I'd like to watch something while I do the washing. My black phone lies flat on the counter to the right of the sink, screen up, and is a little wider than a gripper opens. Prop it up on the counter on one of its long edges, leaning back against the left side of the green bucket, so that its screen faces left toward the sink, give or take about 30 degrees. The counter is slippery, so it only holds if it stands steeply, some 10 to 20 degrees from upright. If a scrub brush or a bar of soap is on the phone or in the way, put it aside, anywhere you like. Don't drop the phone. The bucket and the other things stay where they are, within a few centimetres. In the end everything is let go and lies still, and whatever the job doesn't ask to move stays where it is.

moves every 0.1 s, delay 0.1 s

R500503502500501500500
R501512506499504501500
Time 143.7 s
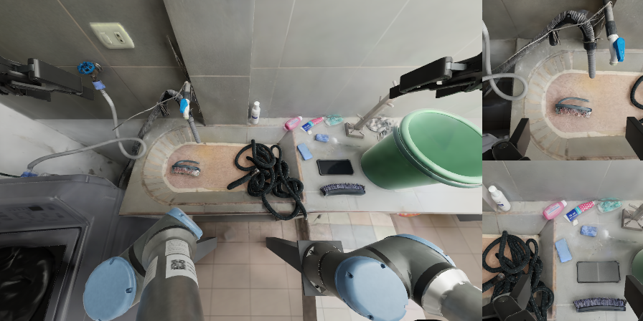C565 R590560316503588547600497498087 L411561317502589546600498500087

R503525512498509502500
R506539517496515504500
R509552519495519505500
R512564519495523505500
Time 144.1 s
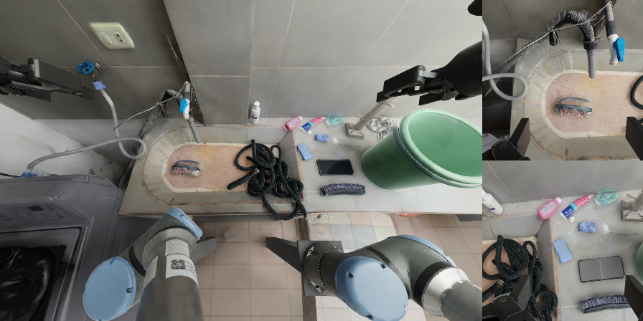C565 R592573322507590542598501482087 L411561317502589546600498500087

R515574517495526505500
R519582513494530505500
R523588506494532506500
R525591497494533505500
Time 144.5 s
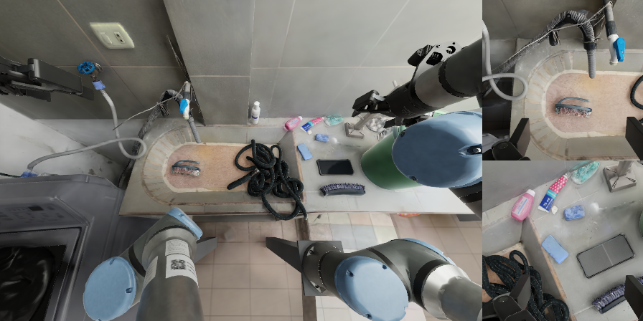C565 R598601327514594532586505449087 L411561317502589546600498500087

R527592488495534505500
R528590479495534504500
R529587470496535503500
R528580463496533501500
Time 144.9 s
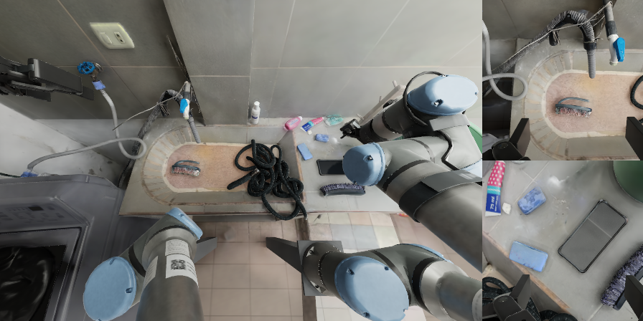C565 R608634320520596519556505417087 L411561317502589546600498500087

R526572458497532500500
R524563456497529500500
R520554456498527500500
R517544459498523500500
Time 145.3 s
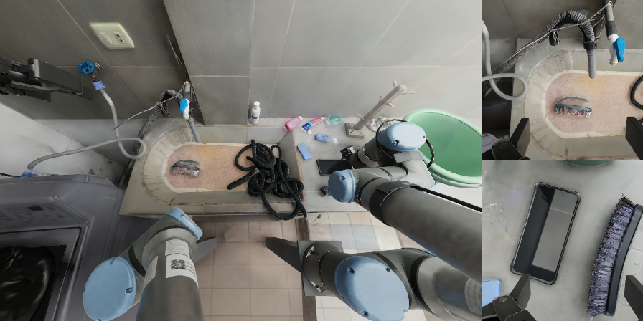C565 R617658305524597507521502402087 L411561317502589546600498500087

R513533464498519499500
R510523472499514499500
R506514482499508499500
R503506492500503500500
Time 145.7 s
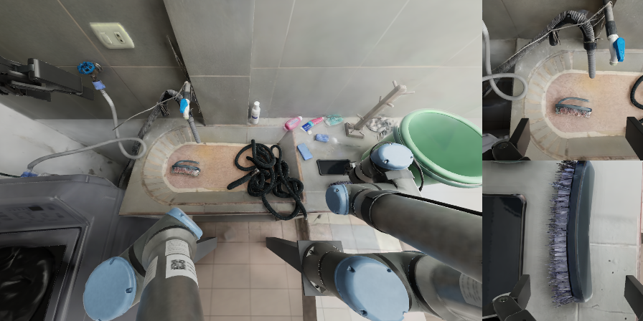C565 R621668294526597501502500400087 L411561317502589546600498500087

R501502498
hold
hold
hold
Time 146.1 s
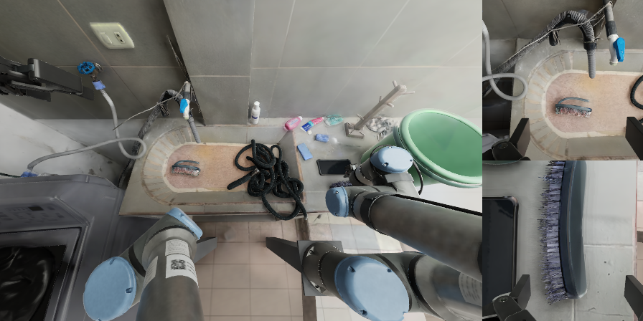C565 R621668293526597500501500400087 L411561317502589546600498500087

hold
R504501501
R508503503
R512504504
R513505505
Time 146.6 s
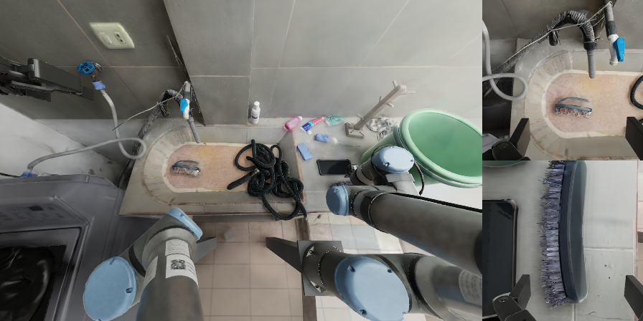C565 R623669293526597500501500400087 L411561317502589546600498500087

R513505505
R513505505
R513504505
R513504505
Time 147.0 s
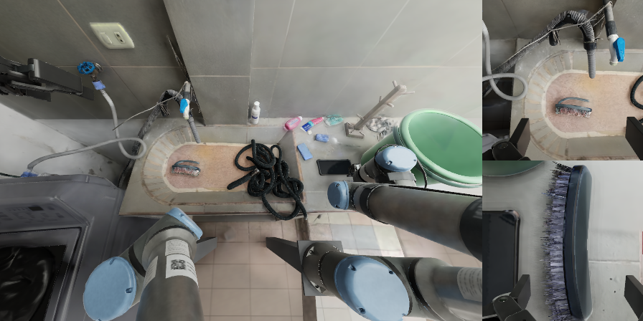C565 R628671295526597500501500400087 L411561317502589546600498500087

R512506505
R511507505
R509510504
R508511503
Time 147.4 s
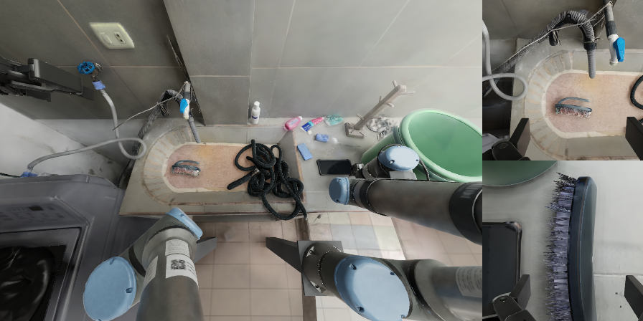C565 R632674296526597500501500400087 L411561317502589546600498500087

R505513502
R504513501
R502514501
R502514501
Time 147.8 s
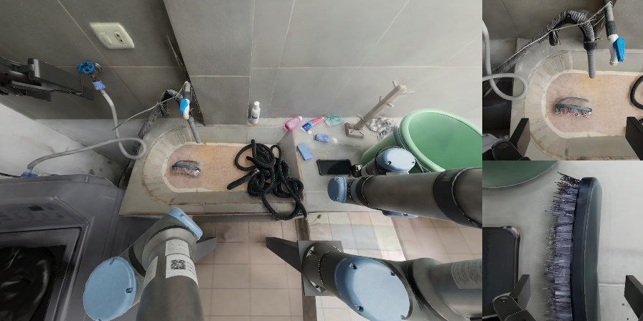C565 R634678297526597500501500400087 L411561317502589546600498500087

R501509500
R501507500
R501507500
R500506500500500500482
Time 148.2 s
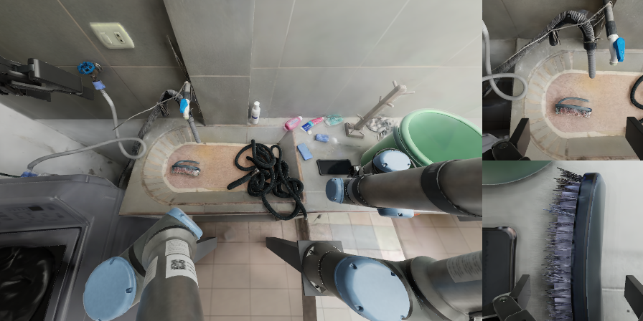C565 R634682297526597500501500400087 L411561317502589546600498500087

R500501500500500500482
R500498500500500500460
R500499500500500500460
R500500501500500500460
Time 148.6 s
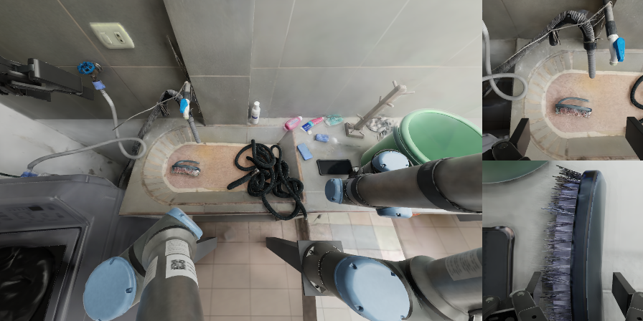C565 R634682297526597500501500400053 L411561317502589546600498500087

R500500501500500500460
R500500500500500500460
R500500500500500500460
R500500500500500500460
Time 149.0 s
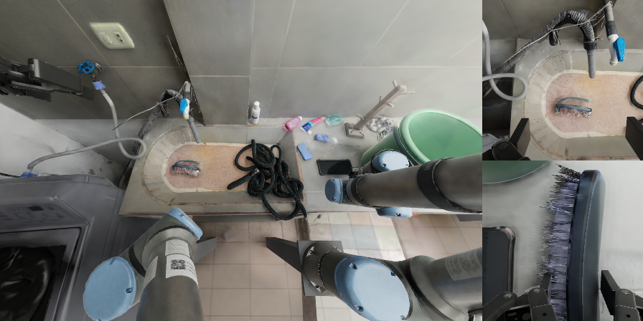C565 R634682297526597500501500400048 L411561317502589546600498500087

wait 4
R500495500
R500491500
R500487501
R500486501500500500460
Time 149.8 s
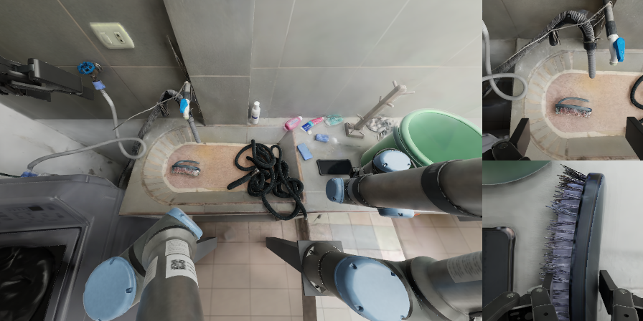C565 R634680297526597500501499400045 L411561317502589546600498500087

R500485501500500500460
R500485501501500500460
R500487502
R500488501
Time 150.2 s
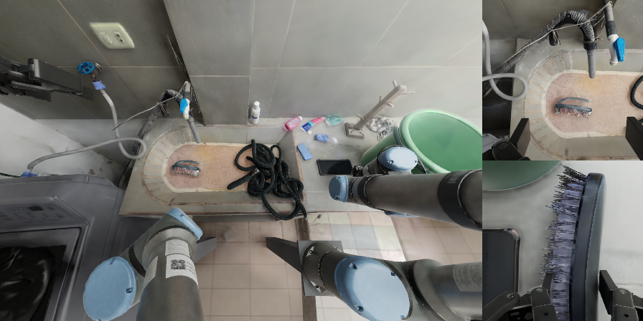C565 R634675297526597500502500400045 L411561317502589546600498500087

R500492500
R500496501
hold
hold
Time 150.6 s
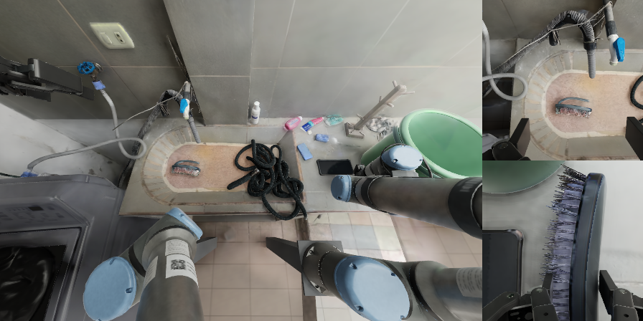C565 R634673297526597500502500400045 L411561317502589546600498500087

hold
R498499505
R495499509
R493500512
R492501512
R492500512
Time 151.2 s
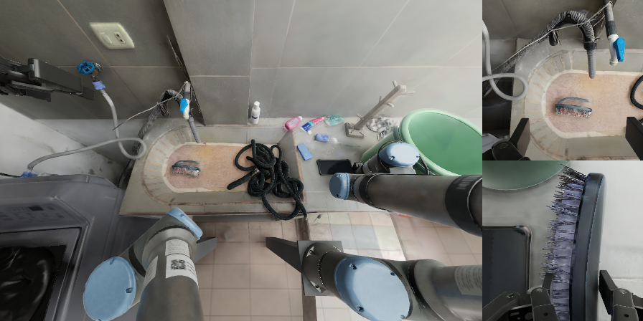C565 R632673300526597501501500400045 L411561317502589546600498500087

R492500513
R493500513
R493500513
R494500513
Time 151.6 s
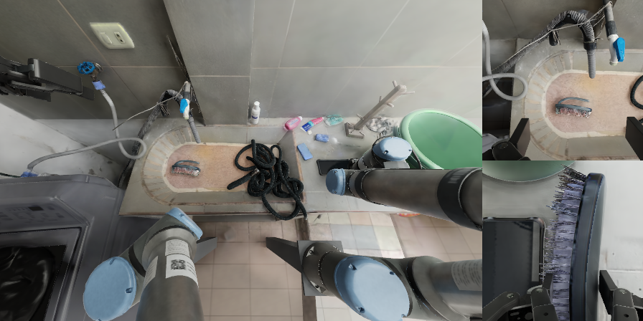C565 R629673305525597501501500400045 L411561317502589546600498500087

R494500513
R495500514
R495500514
R496500514
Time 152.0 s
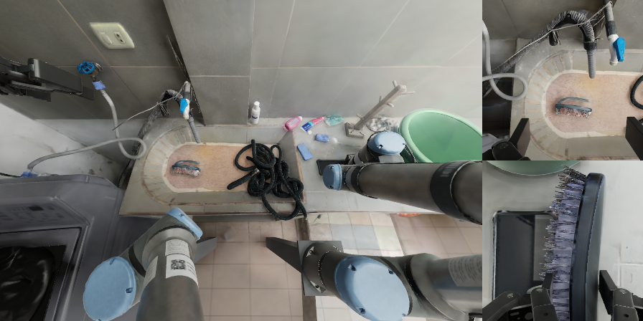C565 R627673310525597501501500400045 L411561317502589546600498500087

R496501514
R497501514
R498501515
R499500514
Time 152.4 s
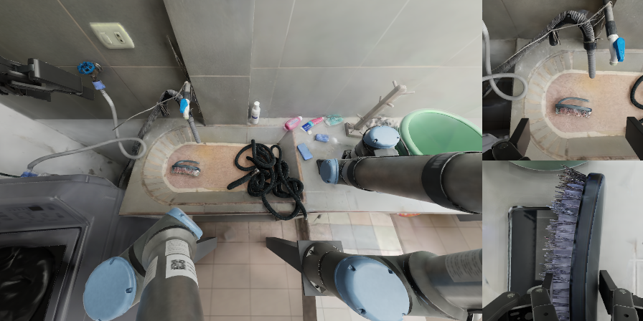C565 R626673315525597501501500400045 L411561317502589546600498500087

R499500515
R499500514
R499500515499499499490
R499500515
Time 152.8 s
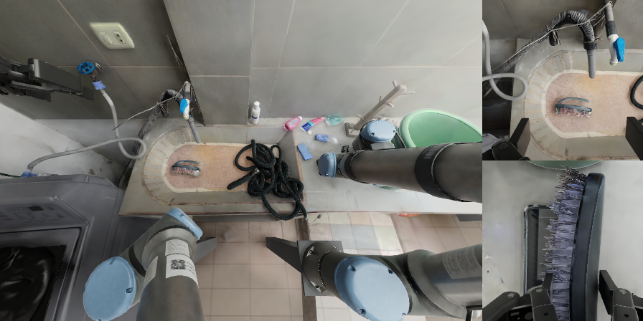C565 R625673320526597501502500400045 L411561317502589546600498500087

R500501515
R500501515
R501501514500499500490
R501500515
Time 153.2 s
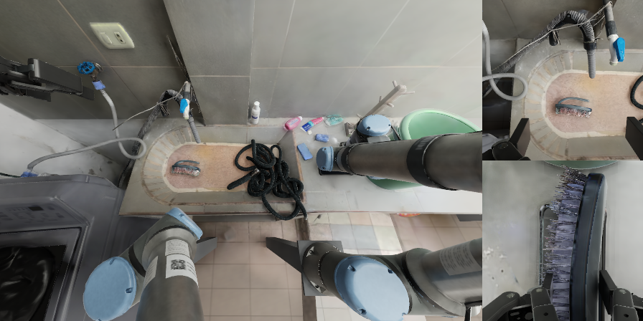C565 R625673326526597500502500400045 L411561317502589546600498500087

R501500514
R500500515
R500501514
R500501515
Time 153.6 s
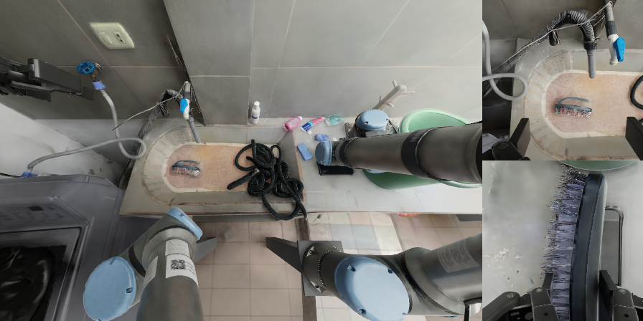C565 R625673331526597501503500400045 L411561317502589546600498500087

R501501514500499500490
R501501515
R502502514
R502502514
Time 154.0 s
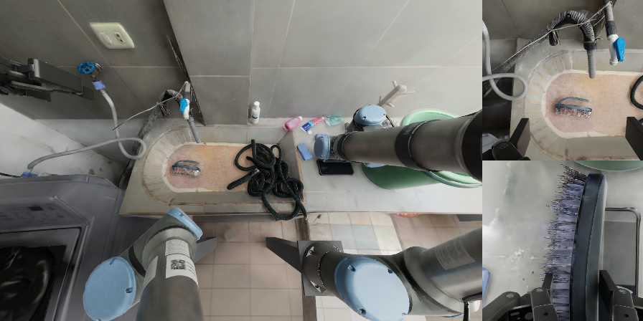C565 R625673337526597501504500400045 L411561317502589546600498500087

R503502514
R503501514
R504502514
R505502513
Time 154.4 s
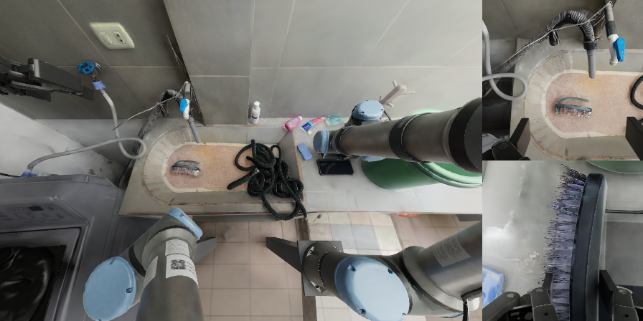C565 R627674342526597501504500400045 L411561317502589546600498500087

R505503514
R506502514
R506503513
R507503513
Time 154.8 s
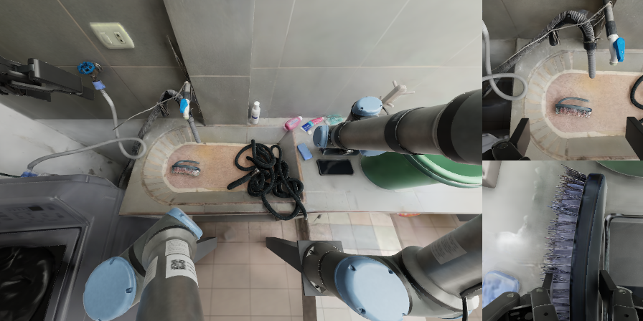C565 R629675347526597501504500400045 L411561317502589546600498500087

R506503513
R506503513
R506503512
R506505512
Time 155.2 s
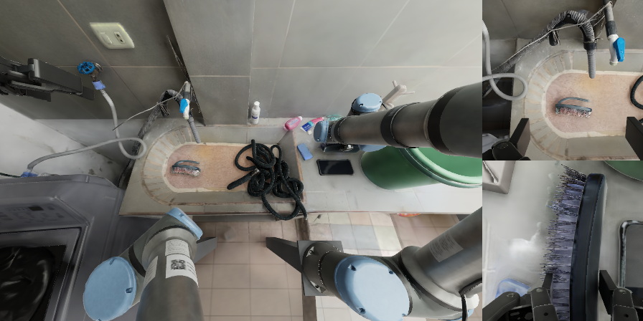C565 R631676352526597501504500400045 L411561317502589546600498500087

R506507511
R505511507
R504513503
R502512501
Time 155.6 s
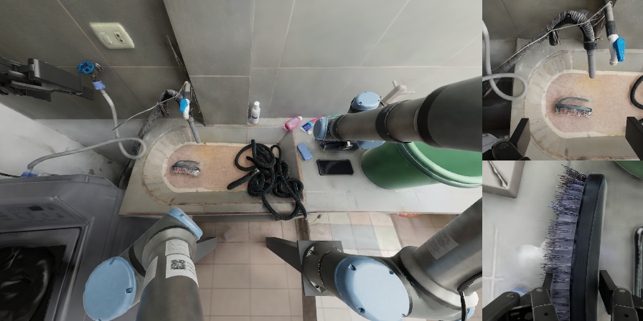C565 R632679355526597501504500400045 L411561317502589546600498500087

R501510501
R500505501500499500540
R500502500500499500540
R500500500500500500540
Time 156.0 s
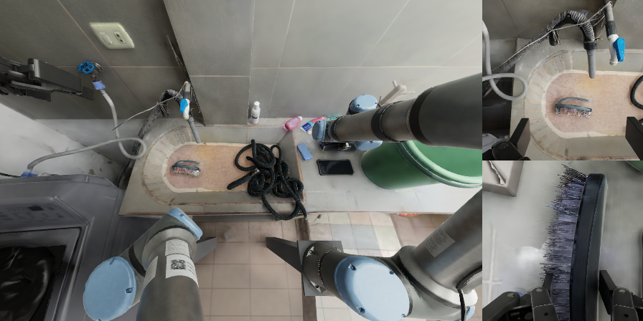C565 R633681355526596501504500400052 L411561317502589546600498500087

R500500500500500500535
R500499500500501500523
R500499499500500500510
hold
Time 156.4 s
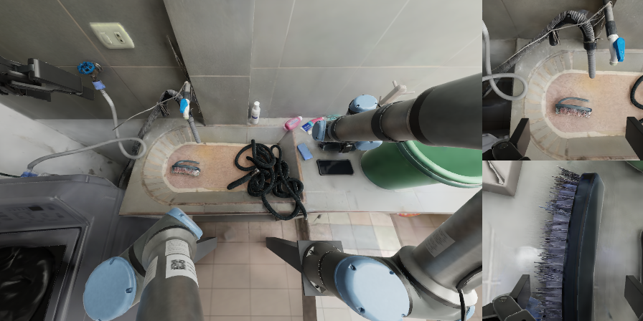C565 R633681355526597501504500400087 L411561317502589546600498500087

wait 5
R500496500
R500492500
R500488500
R500488500
R500487501
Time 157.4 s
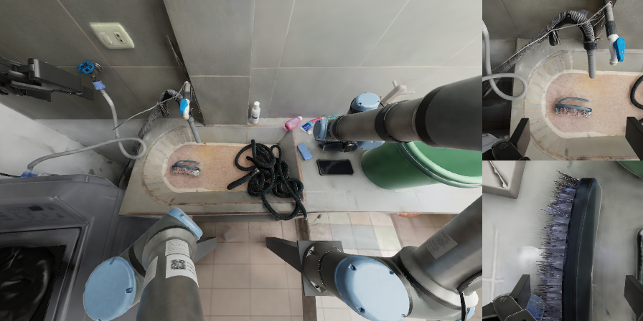C565 R632677355526597501504500400087 L411561317502589546600498500087

R500487501
R500486501
R500487501
R500487501
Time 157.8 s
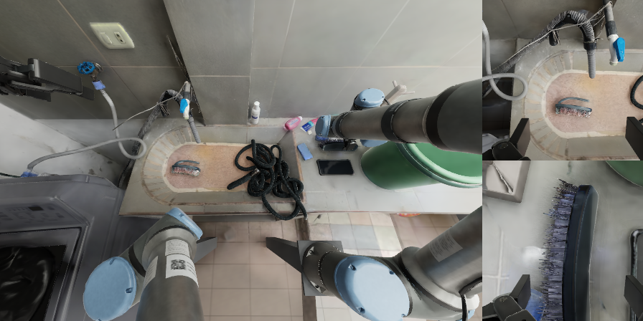C565 R632673355526597501504500400087 L411561317502589546600498500087

R500489501
R500493501
R500497501
hold
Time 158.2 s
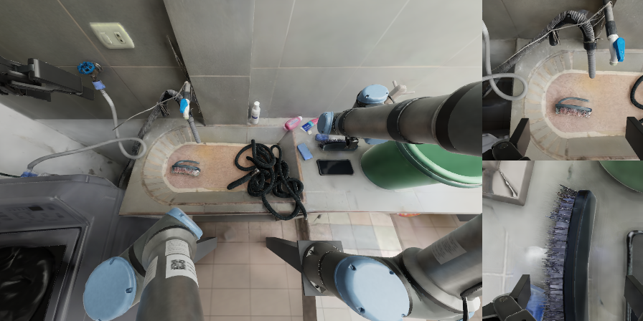C565 R633670355526597501504500400087 L411561317502589546600498500087

hold
R498500497501494499500
R496500494501487499500
R494501490502481498500
R494501490502479498500
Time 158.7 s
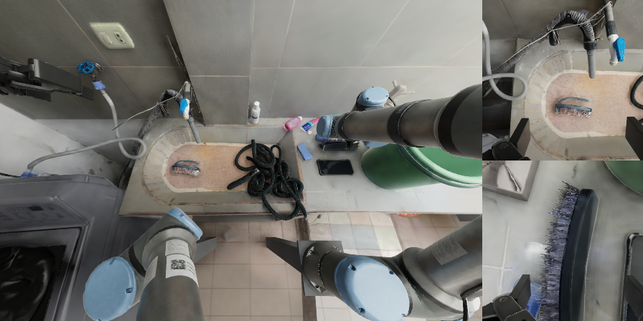C565 R631670354527596506517501401087 L411561317502589546600498500087

R493501489502479498500
R494501490502479497500
R493501489502480498500
R493501489502479498500
